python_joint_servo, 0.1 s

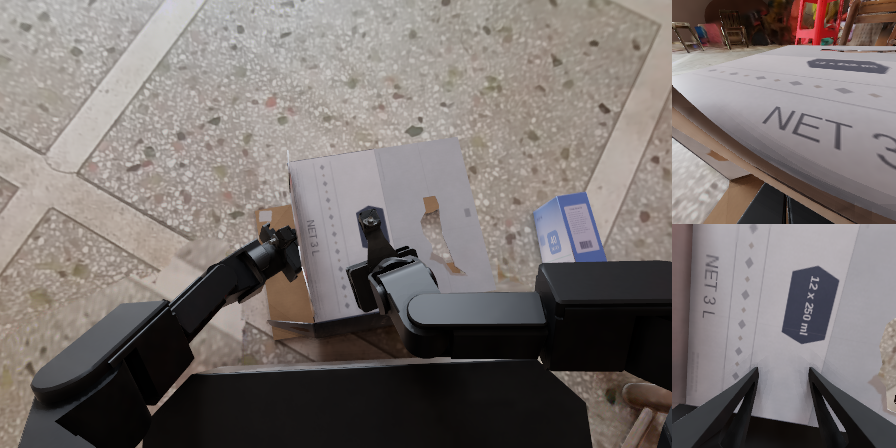R joints -41 19 95 -100 -68 -67 44, 332 -34 170, 27 10 -96, 30 -95 -1, 56. L joints 28 -19 -76 41 32 -17 36, 425 56 88, 52 -82 -24, -85 -53 -1, 0. Camera 226 64 950, 23 -5 -97, -5 -100 4
right.servo_j([-0.722, 0.331, 1.659, -1.737, -1.179, -1.167, 0.770])
right.gripper.move(0.056)
left.servo_j([0.497, -0.338, -1.320, 0.714, 0.554, -0.301, 0.631])
left.gripper.move(0.000)

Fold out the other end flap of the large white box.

right.servo_j([-0.714, 0.335, 1.661, -1.732, -1.183, -1.171, 0.773])
left.servo_j([0.505, -0.304, -1.321, 0.682, 0.553, -0.300, 0.629])
